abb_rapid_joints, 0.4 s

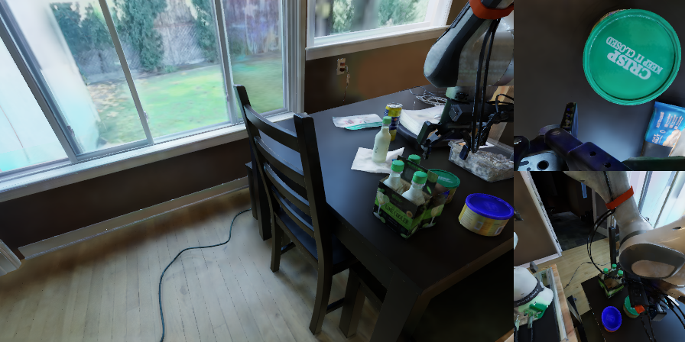R joints -16 15 -19 -133 10 148 -8, 426 -303 110, 1 0 -100, 58 81 1, 88. Camera 105 394 494, 77 -33 -54, -44 -89 -8
MoveAbsJ [-16.3,14.7,-18.8,-133.3,9.6,147.5,-8.2], vmax, fine, tool0;
g_MoveTo 88.3;

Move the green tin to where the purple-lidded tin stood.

MoveAbsJ [-16.0,18.3,-18.3,-130.8,9.9,147.8,-8.0], vmax, fine, tool0;
g_MoveTo 88.4;
